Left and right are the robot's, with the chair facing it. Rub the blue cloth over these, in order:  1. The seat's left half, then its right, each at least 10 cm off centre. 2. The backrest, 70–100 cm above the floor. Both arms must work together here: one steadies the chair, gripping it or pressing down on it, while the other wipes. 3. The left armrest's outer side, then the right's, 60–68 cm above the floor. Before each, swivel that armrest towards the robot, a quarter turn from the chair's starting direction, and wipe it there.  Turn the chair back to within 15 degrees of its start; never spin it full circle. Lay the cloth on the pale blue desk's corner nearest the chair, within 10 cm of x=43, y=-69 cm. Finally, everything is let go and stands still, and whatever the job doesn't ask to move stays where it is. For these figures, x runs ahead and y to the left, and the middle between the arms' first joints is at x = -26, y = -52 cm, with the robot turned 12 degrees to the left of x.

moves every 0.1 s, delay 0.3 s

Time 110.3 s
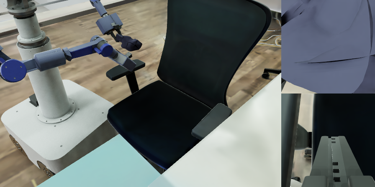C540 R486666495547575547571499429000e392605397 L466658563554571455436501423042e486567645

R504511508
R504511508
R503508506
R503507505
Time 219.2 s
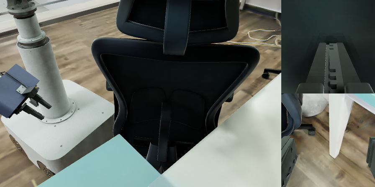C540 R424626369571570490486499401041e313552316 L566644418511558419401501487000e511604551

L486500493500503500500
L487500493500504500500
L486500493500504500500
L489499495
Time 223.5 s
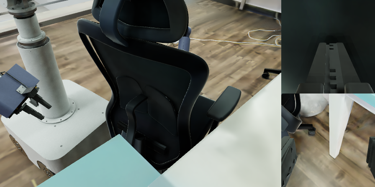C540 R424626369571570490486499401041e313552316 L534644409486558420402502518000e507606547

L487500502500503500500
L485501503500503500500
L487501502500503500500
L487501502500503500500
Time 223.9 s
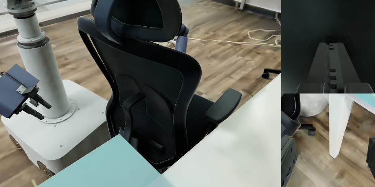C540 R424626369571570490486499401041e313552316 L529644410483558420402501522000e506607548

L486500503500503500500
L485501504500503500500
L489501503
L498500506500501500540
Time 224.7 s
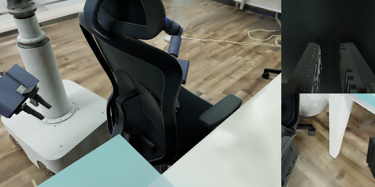C540 R424626369571570490486499401041e313552316 L520644413478557421404501528019e504609551

L504499509
L504500508502500500540
L504501510503500499540
L503500509503500499527
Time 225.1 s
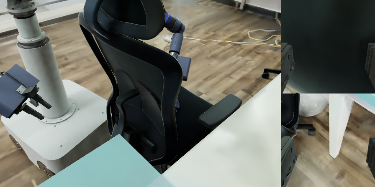C540 R424626369571570490486499401041e313552316 L522643418477557421404501529041e505609555

L502500508502500499511
L503500507502500499500
L503500507
L503500506502500500500
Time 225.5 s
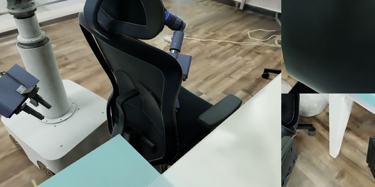C540 R424626369571570490486499401041e313552316 L523643422478560424404501529081e506609557

L502501505
L502500504501500499500
L501500504
L501500504501500500500
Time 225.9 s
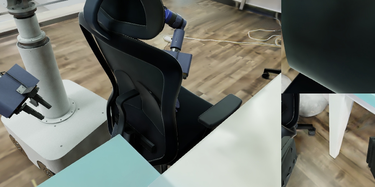C540 R424626369571570490486499401041e313552316 L524644425478563425404500529081e507608559

L502500504502500500500
L501500503
L501500503
L501500503501500499500
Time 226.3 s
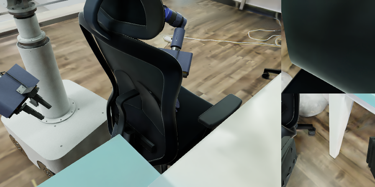C540 R424626369571570490486499401041e313552316 L525644426478564426404500529081e508608560

L501500503
L501500503
L502500504501500500500
L501500504
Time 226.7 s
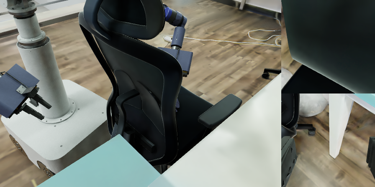C540 R424626369571570490486499401041e313552316 L525643427479565427404501529081e508607560

L501500503501500500500
L501500503502500500500
L501500502
hold
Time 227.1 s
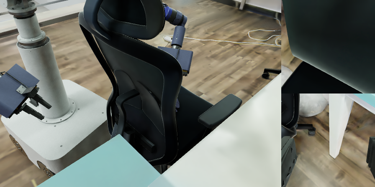C540 R424626369571570490486499401041e313552316 L526644429479566428404501529081e508607561

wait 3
L506507509502501497500e497503502
L521526535508503492500e488510509
L534547568515504489500e477518516
L537562597521505489500e469522521
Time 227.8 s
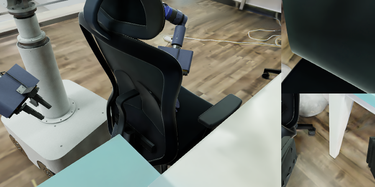C540 R424626369571570490486499401041e313552316 L527644430479568429404501529081e508608562

L529564612524505493500e467521522
L516554604523503498500e471517518
L505534570515502500500e481510512
L499513527505501501500e492504505
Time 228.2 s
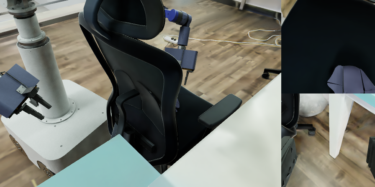C540 R424626369571570490486499401041e313552316 L541664464487586450408508538081e499614568

L499502504
hold
hold
hold
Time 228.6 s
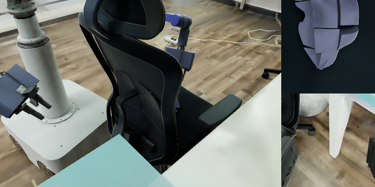C540 R424626369571570490486499401041e313552316 L543677488486594468409501541081e492618573

L502506501500502500500
L503511501500505500500
L504512501500506500500
L505513501500505500500
L505512501500505500500
L504512501500505500500
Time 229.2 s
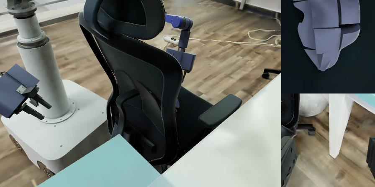C540 R424626369571570490486499401041e313552316 L543680488484593468411501546081e493618572

L502508500500503500500
L503508500500504500500
L504511500500505500500
L504512501500505500500
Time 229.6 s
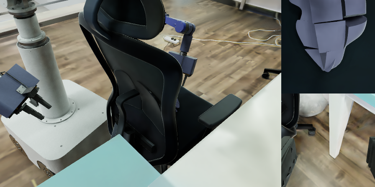C540 R424626369571570490486499401041e313552316 L545685489482593469415501553081e495617570

L504513501499505500500
L505513501499505500500
L505512501500506501500
L503507500500503501500
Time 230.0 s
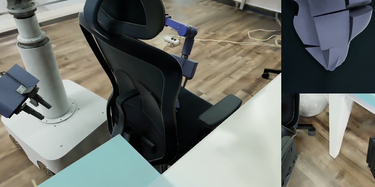C540 R424626369571570490486499401041e313552316 L547690490480593471419501559081e497616568

L503507499500503500500
L504512500500505500500
L504512501500505500500
L504512501500505500500
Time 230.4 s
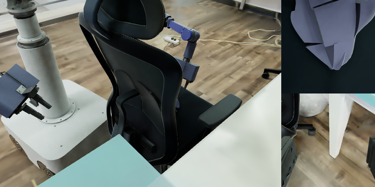C540 R424626369571570490486499401041e313552316 L548695490476593472424500565081e500614565

L505513501500506500500
L505512500500506500500
L503507499
L500507498
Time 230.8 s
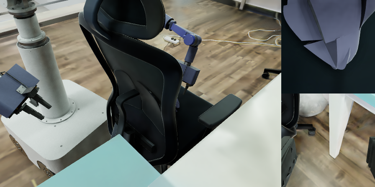C540 R424626369571570490486499401041e313552316 L550701491474593474429500571081e502613562

L498511497
L497513497
L497512498
L497510497
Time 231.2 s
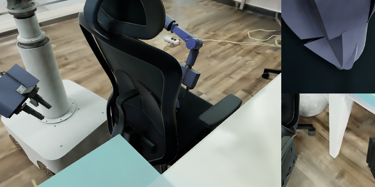C540 R424626369571570490486499401041e313552316 L550705490473593475432500573081e503611558

L498509497
L498509498
L498508498
L499507498
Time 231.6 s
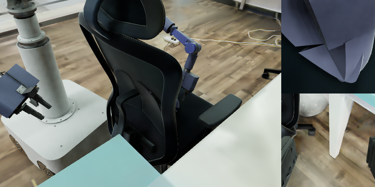C540 R424626369571570490486499401041e313552316 L549710489473593475432500573081e503611555

L499506498
L498505498
L499505499
L499505499
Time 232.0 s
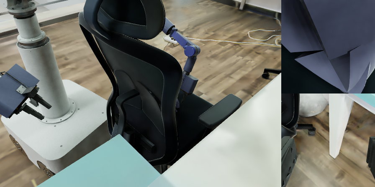C540 R424626369571570490486499401041e313552316 L548714489473593475432500573081e503611552

L499504499
L499503499
L499503499
L499503499
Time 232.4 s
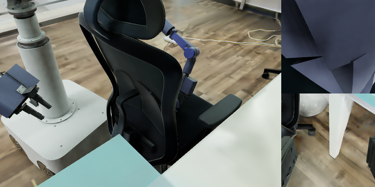C540 R424626369571570490486499401041e313552316 L548715488473593475432500573081e503610551

L500503499
L499503499
L499503499
L499503499
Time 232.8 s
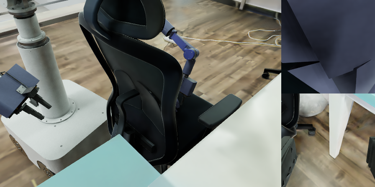C540 R424626369571570490486499401041e313552316 L547717488473593475432500574081e503610550

L500503498
L500503499
L499502499
L499503499
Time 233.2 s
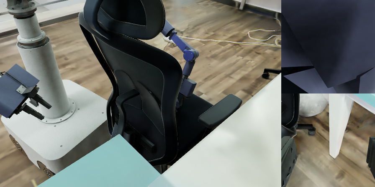C540 R424626369571570490486499401041e313552316 L547718488473593475432500574081e503610548

L500502499
hold
hold
hold
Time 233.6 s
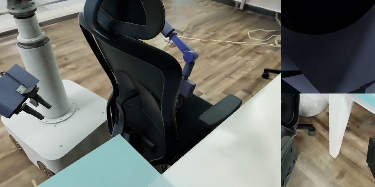C540 R424626369571570490486499401041e313552316 L547719487473593475432500574081e503610547

hold
L500500500499500500491
L500500500499500500491
hold
hold
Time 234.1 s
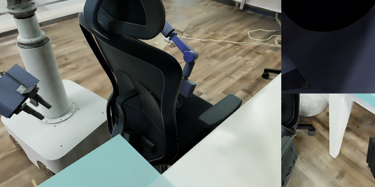C540 R424626369571570490486499401041e313552316 L547719487473593475432501574078e503609547

hold
hold
L499500501500500500491
L498500502500500500491
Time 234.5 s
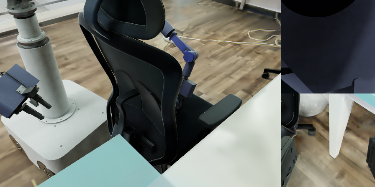C540 R424626369571570490486499401041e313552316 L547719487473593474432501574075e503609547

L497501503500500500495
L497501503500500500490
L498500503500500500490
L498500503501500500495
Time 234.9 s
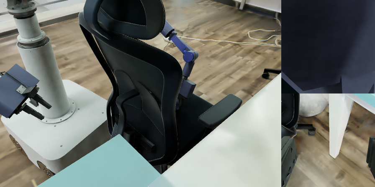C540 R424626369571570490486499401041e313552316 L546719487473593474432502574068e503610548

L497500503501500500491
L498500503500500500491
L498500503500500500495
hold
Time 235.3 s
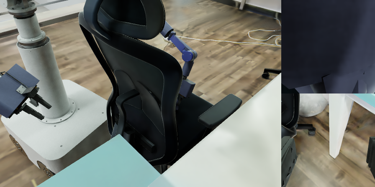C540 R424626369571570490486499401041e313552316 L545719488474593474432501574056e502611550

hold
hold
hold
L499500500500500500495
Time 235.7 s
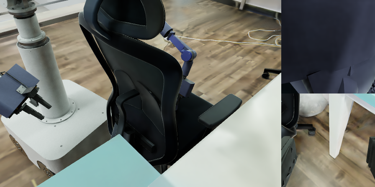C540 R424626369571570490486499401041e313552316 L545719488474593474432501574052e501612551

L497500499500500500495
L497500500500500500492
L498501500500500500494
hold
hold
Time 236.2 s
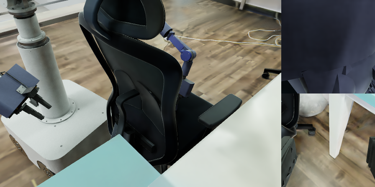C540 R424626369571570490486499401041e313552316 L544719488474593474432501574048e501612551

hold
hold
L500500500500500500493
L499500500500500500493
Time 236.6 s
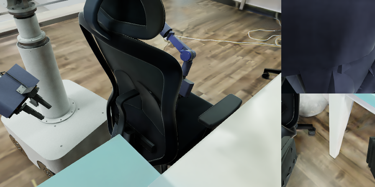C540 R424626369571570490486499401041e313552316 L544719488474593474432501574045e500612552

L499500499500500500489
L499500499500500500491
L500499499500500500484
L500500501500500500484
L499500500500500500485
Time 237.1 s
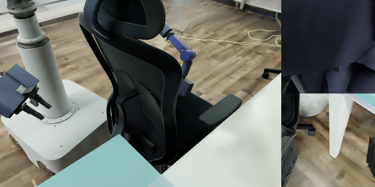C540 R424626369571570490486499401041e313552316 L544719488474593474432501574039e500612552

hold
hold
hold
hold
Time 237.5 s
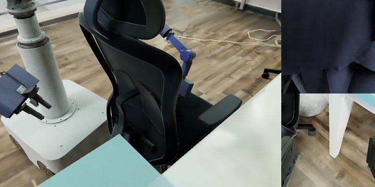C540 R424626369571570490486499401041e313552316 L544719488474593474432501573038e500613552

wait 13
L500490501
L499480502
L496467506498493502490
L493456508497486503490
L491453512496485503490
L490450513495486504490
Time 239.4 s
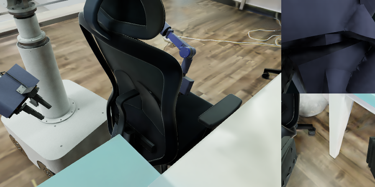C540 R424626369571570490486499401041e313552316 L543712488474593473430501572038e498614558

L494473509497492502490
L499495503
hold
hold
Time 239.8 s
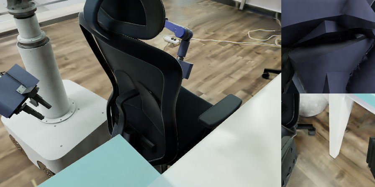C540 R424626369571570490486499401041e313552316 L540693492476589462417501555037e492618574

hold
L499501500500499500490e498501501
L498504499499494499490e491503507
L497506498497488497490e481506515
L495506499495484496490e472508522
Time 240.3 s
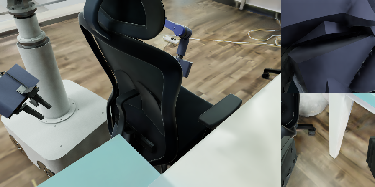C540 R424626369571570490486499401041e313552316 L540693493476589462416501555037e490619576

L493504501493480496490e464508528
L491498502490476497490e457506533
L491489505488474497490e453502537
L491479509486474498490e450498539
